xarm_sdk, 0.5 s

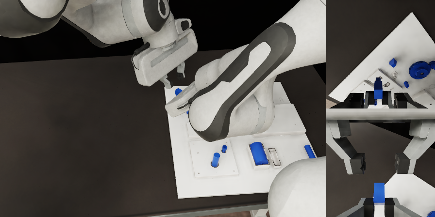R 475 -124 113, 48 41 -78, 65 -76 0, 11. L 504 -101 145, -32 -27 -91, 65 -76 0, 33. Camera -98 27 708, 66 -11 -74, -14 -99 2
right.set_servo_cartesian([475.4, -123.7, 112.8, 180.0, -38.9, 40.6])
right.set_gripper_position(121)
left.set_servo_cartesian([504.4, -100.5, 144.5, 180.0, 24.9, 40.5])
left.set_gripper_position(360)

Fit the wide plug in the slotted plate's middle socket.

right.set_servo_cartesian([470.9, -126.0, 113.2, 179.7, -37.9, 40.2])
right.set_gripper_position(0)
left.set_servo_cartesian([504.2, -100.6, 144.6, 180.0, 24.9, 40.5])
left.set_gripper_position(376)
